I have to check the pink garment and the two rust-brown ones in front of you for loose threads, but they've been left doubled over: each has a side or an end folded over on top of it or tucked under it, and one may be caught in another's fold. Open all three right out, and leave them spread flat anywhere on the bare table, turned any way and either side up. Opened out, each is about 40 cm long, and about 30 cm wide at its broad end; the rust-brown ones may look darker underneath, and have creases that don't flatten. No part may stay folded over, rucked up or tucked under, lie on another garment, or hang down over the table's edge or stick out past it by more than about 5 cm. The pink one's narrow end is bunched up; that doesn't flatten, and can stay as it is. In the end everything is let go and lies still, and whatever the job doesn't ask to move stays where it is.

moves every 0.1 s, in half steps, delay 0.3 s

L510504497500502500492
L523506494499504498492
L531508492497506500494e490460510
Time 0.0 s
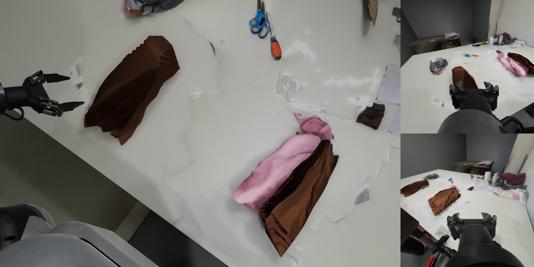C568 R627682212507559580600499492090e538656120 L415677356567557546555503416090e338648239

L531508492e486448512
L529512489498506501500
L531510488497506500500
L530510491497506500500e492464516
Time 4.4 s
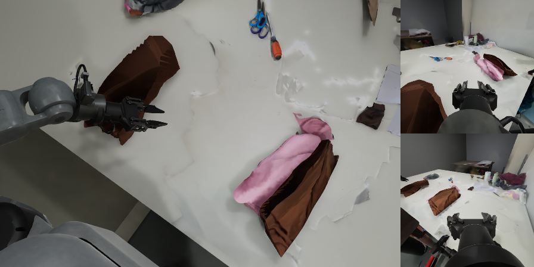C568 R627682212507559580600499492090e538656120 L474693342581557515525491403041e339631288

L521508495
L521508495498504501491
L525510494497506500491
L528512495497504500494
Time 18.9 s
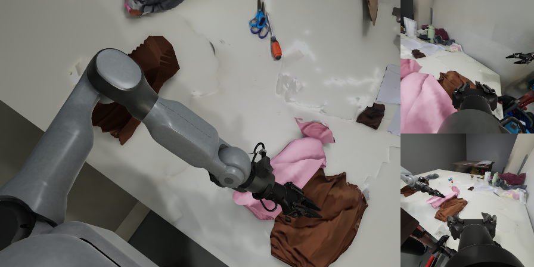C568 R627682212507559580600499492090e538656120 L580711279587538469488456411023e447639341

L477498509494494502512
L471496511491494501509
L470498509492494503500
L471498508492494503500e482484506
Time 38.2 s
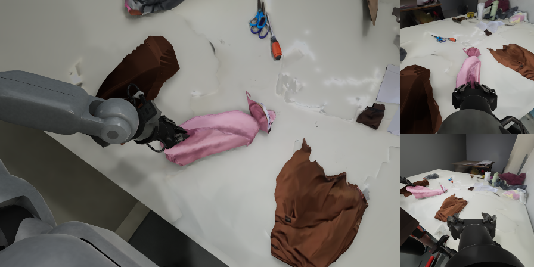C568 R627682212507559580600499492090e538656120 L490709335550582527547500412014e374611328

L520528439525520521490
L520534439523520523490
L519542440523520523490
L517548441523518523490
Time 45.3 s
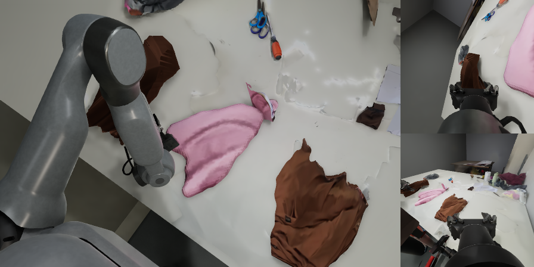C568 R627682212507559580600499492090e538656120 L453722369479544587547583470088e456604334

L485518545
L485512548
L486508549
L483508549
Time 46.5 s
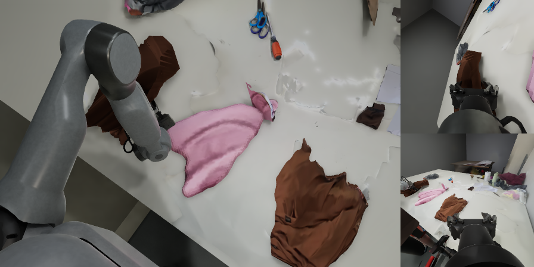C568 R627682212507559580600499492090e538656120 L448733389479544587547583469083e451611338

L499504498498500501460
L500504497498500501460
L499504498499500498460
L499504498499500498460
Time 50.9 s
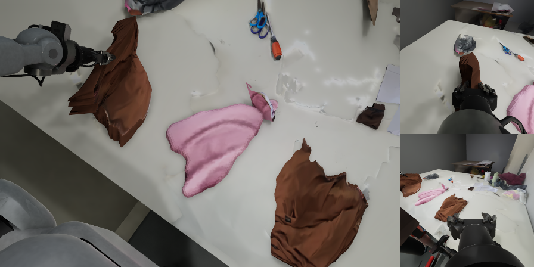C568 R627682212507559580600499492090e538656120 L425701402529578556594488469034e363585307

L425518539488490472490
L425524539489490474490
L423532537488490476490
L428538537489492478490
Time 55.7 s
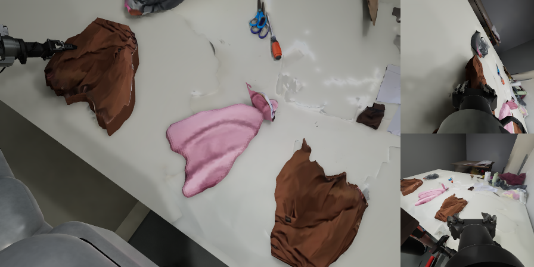C568 R627682212507559580600499492090e538656120 L385726428570557544566425492036e366643324

L486536480493502510490
L484536482493502510490
L483536480493502510490
L483536480493502510490
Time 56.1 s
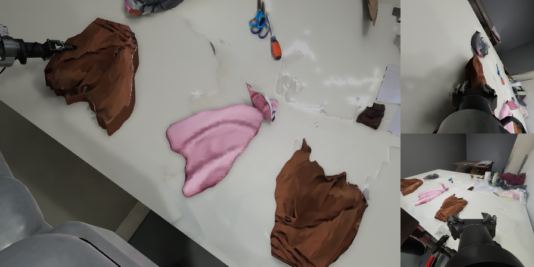C568 R627682212507559580600499492090e538656120 L385726427569557544566425492036e365643324

L483536480493502510490
L483536480493502510490
L485536479493502510490
L485536479493502510490
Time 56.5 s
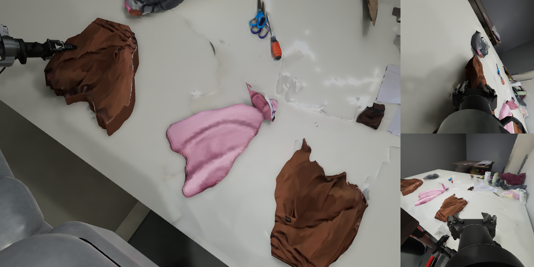C568 R627682212507559580600499492090e538656120 L385726428569557544566425492036e366643324

L483536480493502510490
L482538481493498510514
L478540483493494510508
L473540492494488509536
L473522507498484504529
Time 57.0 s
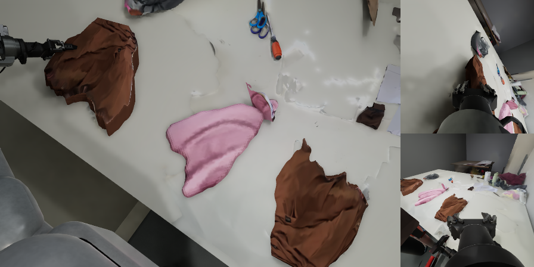C568 R627682212507559580600499492090e538656120 L385726428569557544566425492037e366643324

L470512516500478503530
L474506529500474500515
L472504530499472498514
L468506530500472500508
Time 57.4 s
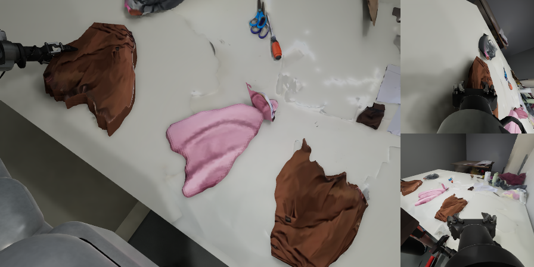C568 R627682212507559580600499492090e538656120 L378732429561561551571429501072e363642322

L462504529500472500505
L459502529497472500500
L459494529498472501500
L461486528500470500500
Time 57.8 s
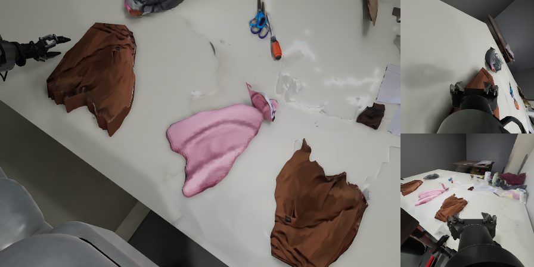C568 R627682212507559580600499492090e538656120 L369731437548561564569429516088e360640319

L483452514500484497500
L504426502
L508402501
L515398497
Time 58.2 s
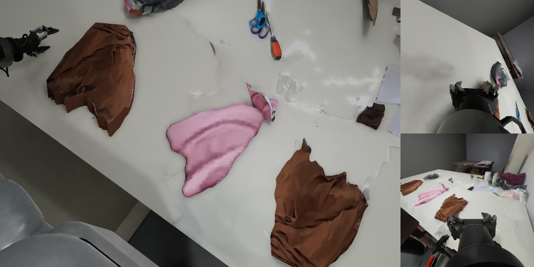C568 R627682212507559580600499492090e538656120 L359728443533561572565430530088e357638317

L520406498
L520416498
L518444497
L516464498
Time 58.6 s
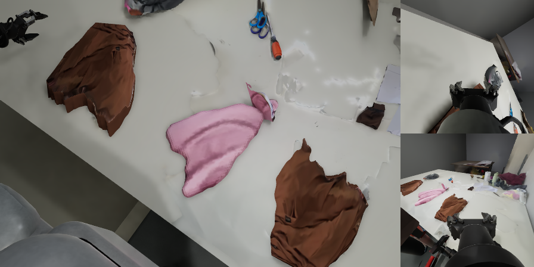C568 R627682212507559580600499492090e538656120 L357709443532561572564430531088e350632309

L512490496
L512498496
L509506496
L509506499
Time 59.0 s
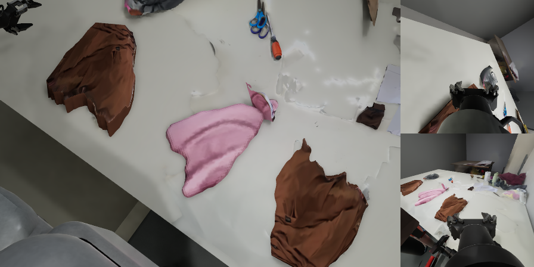C568 R627682212507559580600499492090e538656120 L359698443532561573564429531088e347631305

L509506499
L508506497
L505504497
L505504497
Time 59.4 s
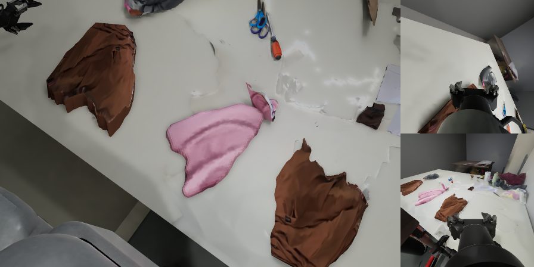C568 R627682212507559580600499492090e538656120 L359697443533560573564429530088e347631304

L502504499
hold
hold
hold
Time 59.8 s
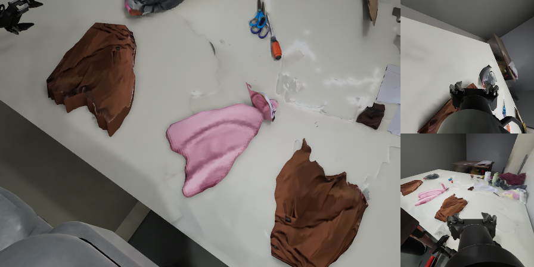C568 R627682212507559580600499492090e538656120 L360698443533561572564429530088e347631305

hold
hold
hold
hold
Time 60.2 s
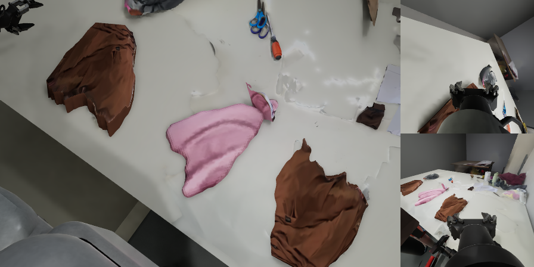C568 R627682212507559580600499492090e538656120 L360698443533561572564429530088e347631305

hold
hold
hold
hold
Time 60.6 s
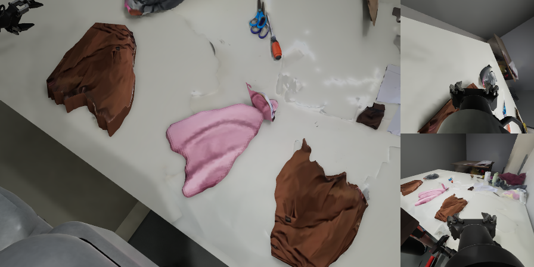C568 R627682212507559580600499492090e538656120 L360698443533561572564429530088e347631305

hold
hold
hold
hold
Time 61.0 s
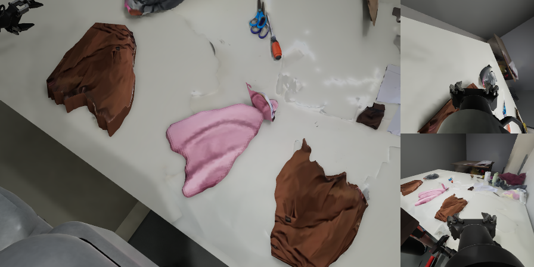C568 R627682212507559580600499492090e538656120 L360698443533561572564429530088e347631305

done
